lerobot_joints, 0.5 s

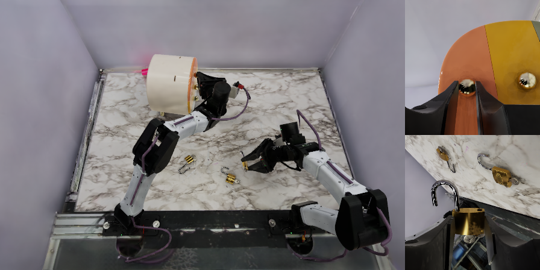R joints 12 68 37 -32 -37 64, 203 -129 111, 22 68 -70, -59 -48 -65, 37. L joints -41 128 94 24 -50 85, 535 44 212, 98 15 -10, -11 3 -99, 21. Camera -154 49 962, 49 -1 -87, -1 -100 0
{"right_j1.pos": 11.9, "right_j2.pos": 67.8, "right_j3.pos": 36.9, "right_j4.pos": -31.6, "right_j5.pos": -37.5, "right_j6.pos": 63.7, "right_grip.pos": 41, "left_j1.pos": -41.0, "left_j2.pos": 127.6, "left_j3.pos": 94.5, "left_j4.pos": 24.2, "left_j5.pos": -49.7, "left_j6.pos": 85.5, "left_grip.pos": 24}

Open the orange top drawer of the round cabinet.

{"right_j1.pos": 11.9, "right_j2.pos": 67.8, "right_j3.pos": 36.9, "right_j4.pos": -31.7, "right_j5.pos": -37.5, "right_j6.pos": 63.7, "right_grip.pos": 0, "left_j1.pos": -42.9, "left_j2.pos": 128.8, "left_j3.pos": 97.2, "left_j4.pos": 21.9, "left_j5.pos": -51.9, "left_j6.pos": 84.7, "left_grip.pos": 0}
